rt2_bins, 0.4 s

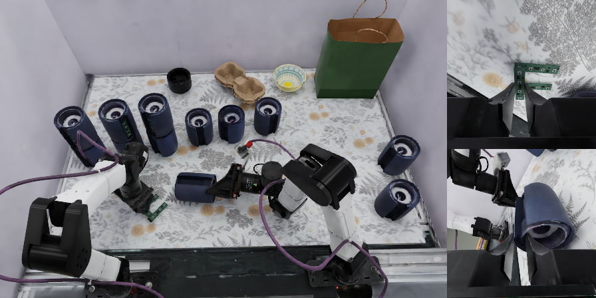R 241 48 83, 25 97 -3, 49 -15 -86, 17. L 216 255 38, 9 17 -98, 74 -67 -4, 16. Camera -178 11 952, 54 -1 -84, -6 -100 -3

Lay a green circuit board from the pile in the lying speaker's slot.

0 128 128 128 128 128 128 255 131 112 168 121 133 160 255
